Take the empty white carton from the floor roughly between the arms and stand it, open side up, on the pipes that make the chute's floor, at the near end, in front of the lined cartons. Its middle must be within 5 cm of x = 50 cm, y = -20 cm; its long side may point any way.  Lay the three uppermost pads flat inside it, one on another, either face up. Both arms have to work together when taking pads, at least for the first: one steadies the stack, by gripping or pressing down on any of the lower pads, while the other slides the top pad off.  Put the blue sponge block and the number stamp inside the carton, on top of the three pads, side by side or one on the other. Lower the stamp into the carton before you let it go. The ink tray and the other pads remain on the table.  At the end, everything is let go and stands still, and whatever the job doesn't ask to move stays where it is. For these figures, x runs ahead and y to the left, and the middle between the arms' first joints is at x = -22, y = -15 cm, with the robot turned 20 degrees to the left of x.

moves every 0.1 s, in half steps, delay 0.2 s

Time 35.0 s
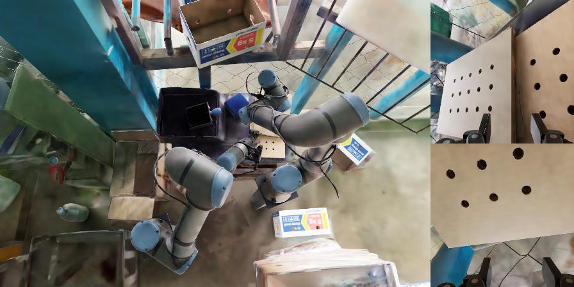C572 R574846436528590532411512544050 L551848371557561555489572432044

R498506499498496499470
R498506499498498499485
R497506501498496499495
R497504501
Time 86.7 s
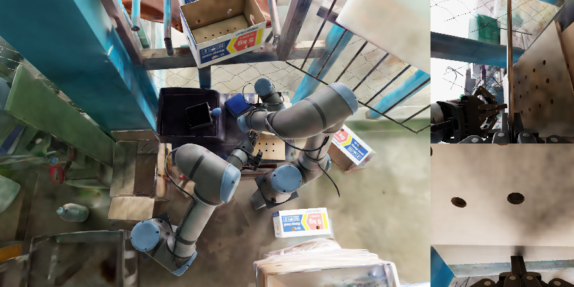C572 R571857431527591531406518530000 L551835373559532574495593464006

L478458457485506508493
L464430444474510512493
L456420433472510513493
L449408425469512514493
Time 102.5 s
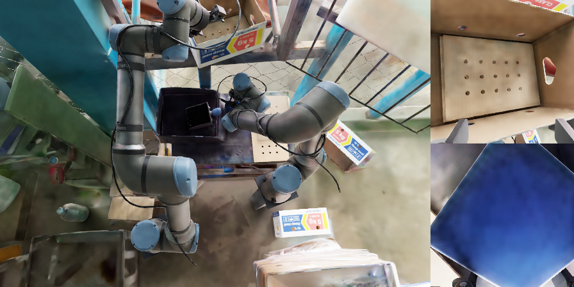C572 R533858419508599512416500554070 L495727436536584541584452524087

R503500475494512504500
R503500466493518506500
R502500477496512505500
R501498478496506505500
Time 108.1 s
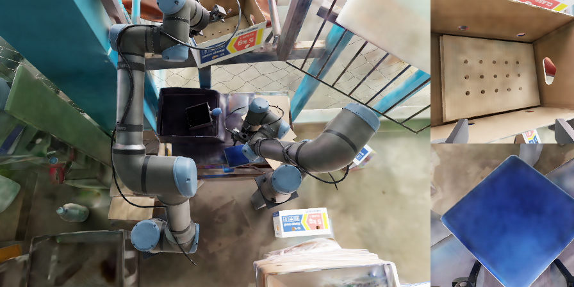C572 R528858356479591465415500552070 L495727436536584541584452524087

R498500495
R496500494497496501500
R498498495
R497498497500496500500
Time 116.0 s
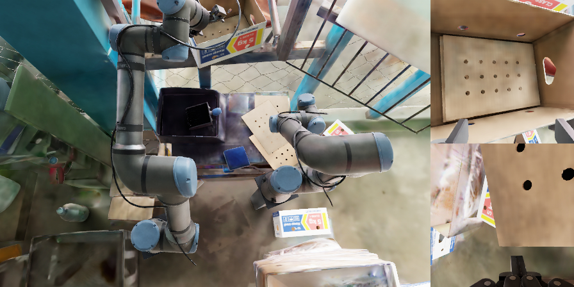C572 R612859352520585451467553578000 L495727436536584541584452524087

R495500496
R495500496
R495500496
R495500496
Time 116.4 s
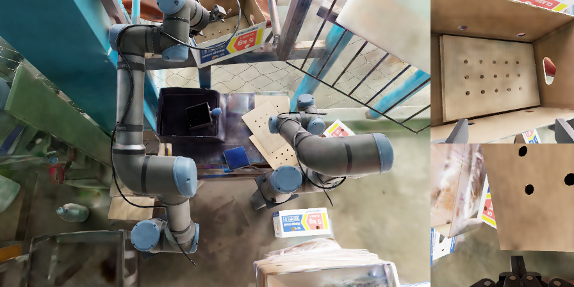C572 R612859352520585451467553578000 L495727436536584541584452524087

R495500497
R495500497
R495500496
R495500496
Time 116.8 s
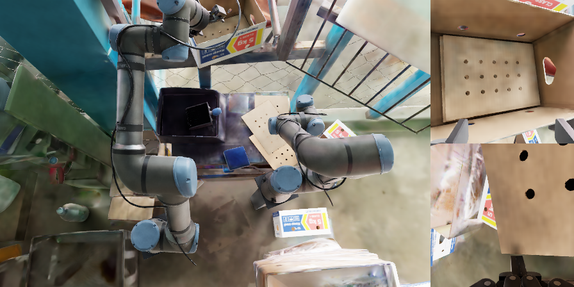C572 R611859351520585451467553578000 L495727436536584541584452524087

R495500496
R495500496
R495500496
R495500496
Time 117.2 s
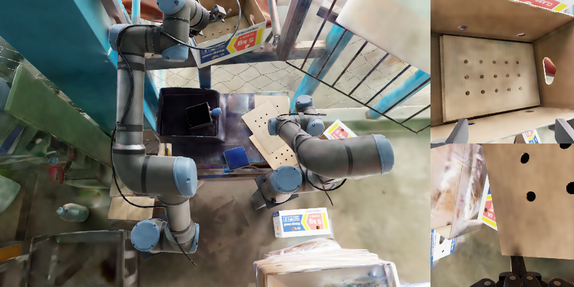C572 R610859350520585451467553578000 L495727436536584541584452524087

R495500497
R495500497
R496500498
R497500497
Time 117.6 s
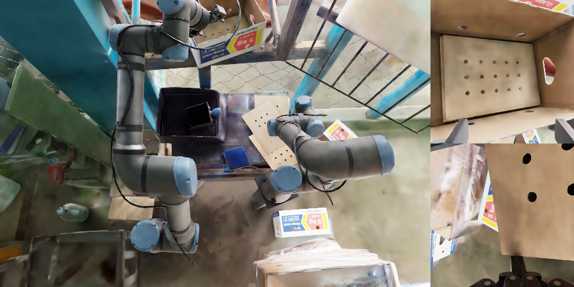C572 R609859350520585451467553578000 L495727436536584541584452524087

R497500497
R495500496
R495500496
R495500496
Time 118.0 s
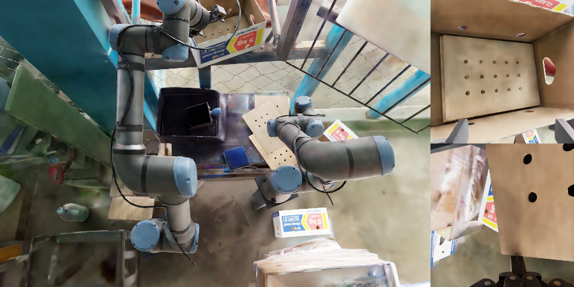C572 R609859349520585451467553578000 L495727436536584541584452524087

R495500496
R495500497
R495502497
R495502496
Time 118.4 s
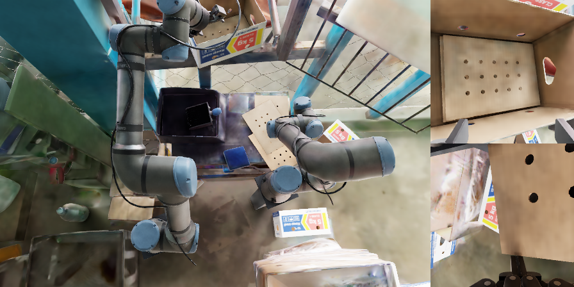C572 R608859349520585451467553578000 L495727436536584541584452524087

R495500496
R495500496
R495500497
R495500496
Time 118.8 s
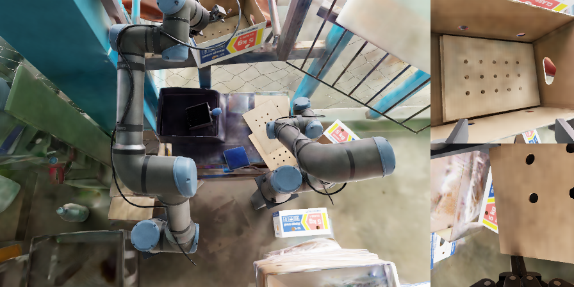C572 R607859348520585451467553578000 L495727436536584541584452524087

R495500497
R495500496
R495500496
R495500496
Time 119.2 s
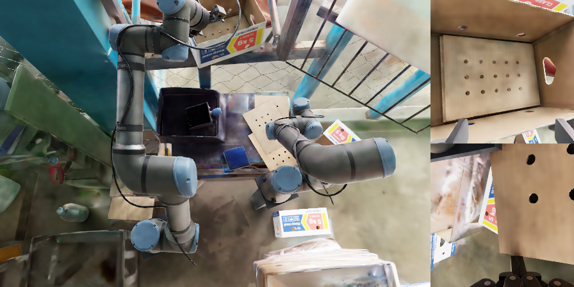C572 R606859348520585451467553578000 L495727436536584541584452524087

R495500496
R496500498
R496500498
R495500497
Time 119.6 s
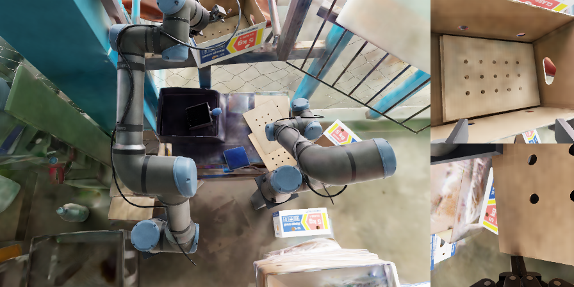C572 R606859347520585451467553578000 L495727436536584541584452524087

R495500496
R495500496
R495500496
R495500497
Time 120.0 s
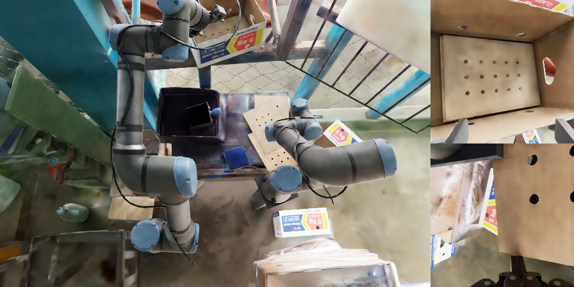C572 R605859346520585451467553578000 L495727436536584541584452524087

R495500496
R495500496
R495500496
R495500497
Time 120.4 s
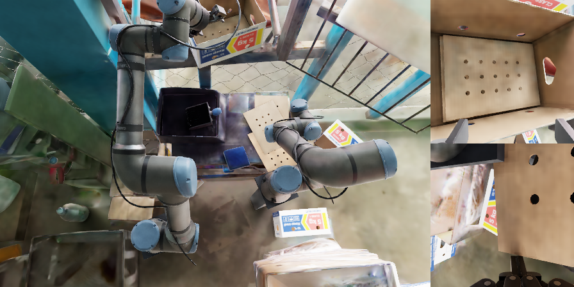C572 R604859346520585451467553578000 L495727436536584541584452524087

R495500496
R495500496
R495500496
R495500497
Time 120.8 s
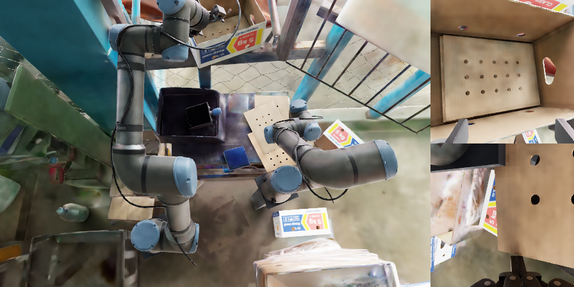C572 R603859345520585451467553578000 L495727436536584541584452524087

R495500497
R495502496
R495502496
R495500496
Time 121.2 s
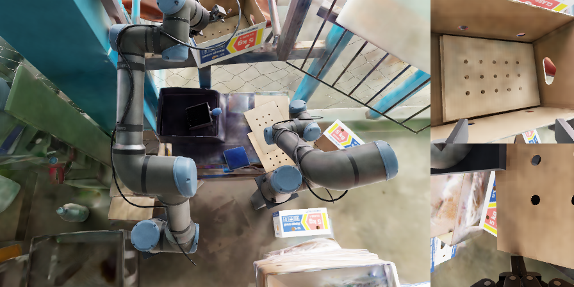C572 R602858345520585451467553578000 L495727436536584541584452524087

R495500497
R495500496
R495500496
R495500497
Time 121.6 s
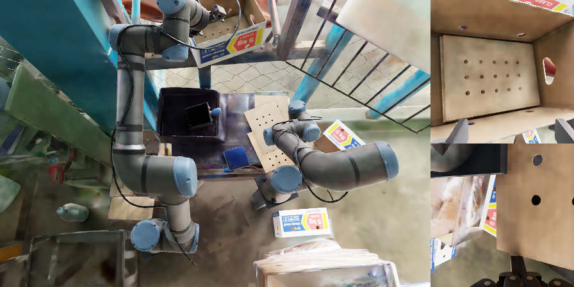C572 R602859344520585451467553578000 L495727436536584541584452524087

R495500496
R495500496
R495500496
R496500498
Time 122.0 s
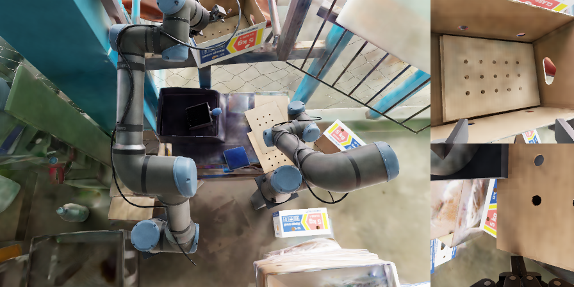C572 R601859343520585451467553578000 L495727436536584541584452524087

R496500498
R496500498
R495500497
R495502496
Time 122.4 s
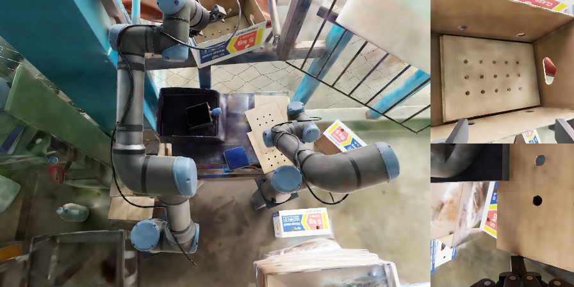C572 R600859343520585451467553578000 L495727436536584541584452524087

R495500496
R495500496
R495500497
R495502497
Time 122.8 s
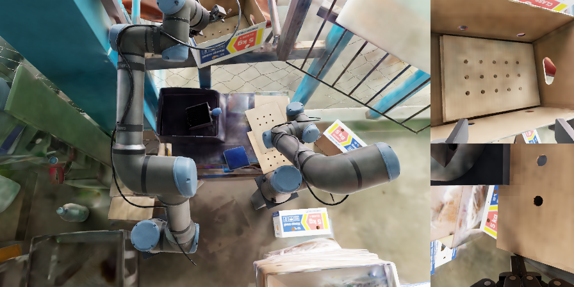C572 R599859342520585451467553578000 L495727436536584541584452524087

R495500497
R495500497
R495500496
R495500496
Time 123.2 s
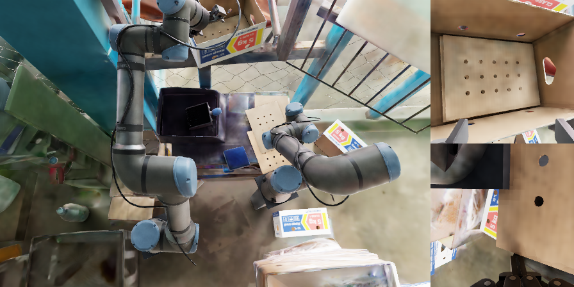C572 R598859342520585451467553578000 L495727436536584541584452524087

R495500496
R495500497
R495500497
R495500497
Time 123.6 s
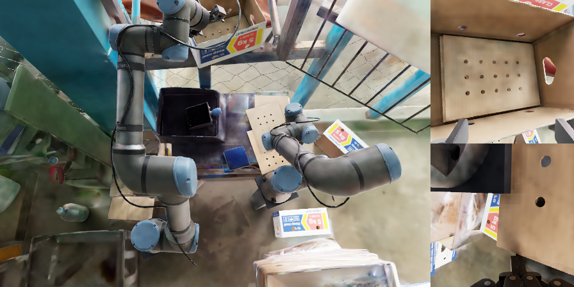C572 R598859341520585451467553578000 L495727436536584541584452524087

R495500496
R495502496
R495500496
R495500497
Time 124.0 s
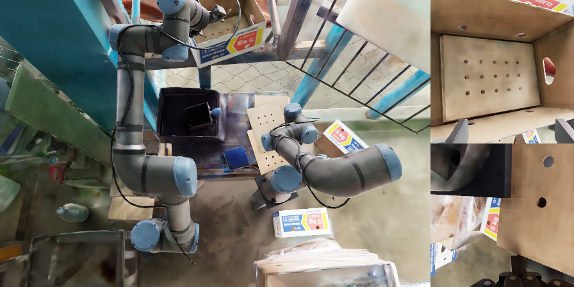C572 R597859341520585451467553578000 L495727436536584541584452524087

R495500497
R495502497
R495500496
R495500497
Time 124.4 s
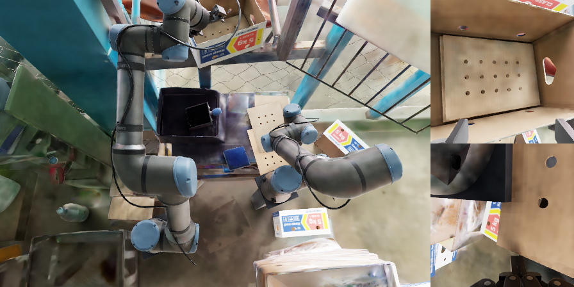C572 R596859341520585451467553578000 L495727436536584541584452524087

R495500497
R495500497
R495500497
R495500496
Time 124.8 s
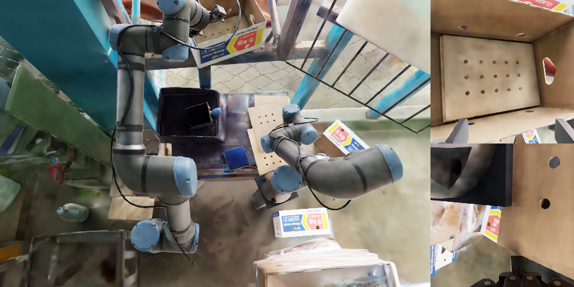C572 R595859340520585451467553578000 L495727436536584541584452524087

R495502496
R495500497
R495500497
R495500497
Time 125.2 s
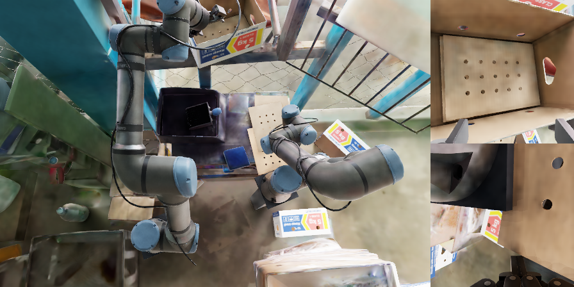C572 R594859339520585451467553578000 L495727436536584541584452524087

R495500497
R495500497
R495500497
R495500497
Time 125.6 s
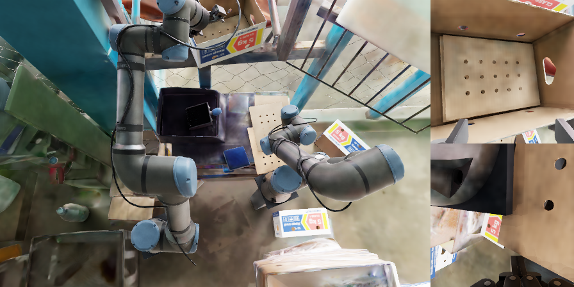C572 R593859339520585451467553578000 L495727436536584541584452524087

R495500497
R495500497
R496502498
R496502498
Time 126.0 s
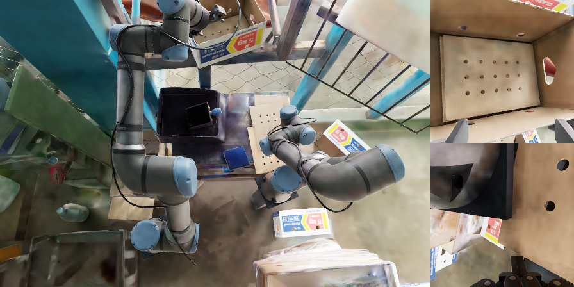C572 R592858339520585451467553578000 L495727436536584541584452524087

R495500497
R495500496
R495500496
R495502497
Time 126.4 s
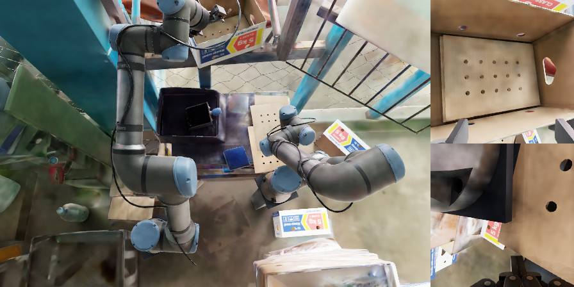C572 R591859339520585451467553578000 L495727436536584541584452524087

R495500497
R495500497
R495500497
R495500497
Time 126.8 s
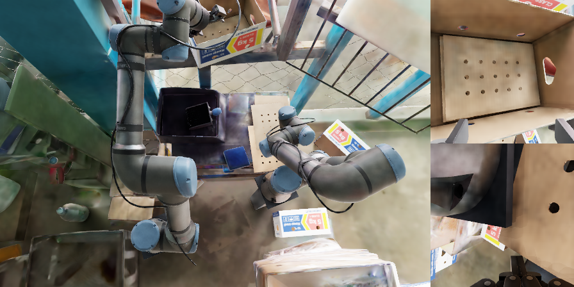C572 R591859338520585451467553578000 L495727436536584541584452524087

R495500497
R495500497
R495500497
R495500496
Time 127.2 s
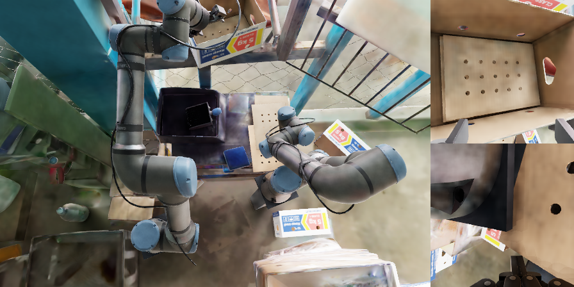C572 R590859338520585451467553578000 L495727436536584541584452524087

hold
hold
hold
hold
